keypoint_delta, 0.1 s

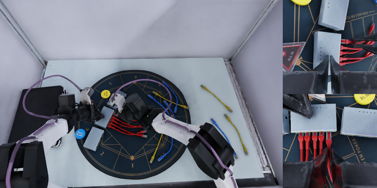R -87 802 305, -73 61 31, 40 1 92, 6. L -179 792 303, 56 65 52, 82 -51 -26, 0. Camera 837, 2 88 47, 100 -2 0

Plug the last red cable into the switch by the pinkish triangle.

R492506502499495508494494498 L500514488493516485492516483
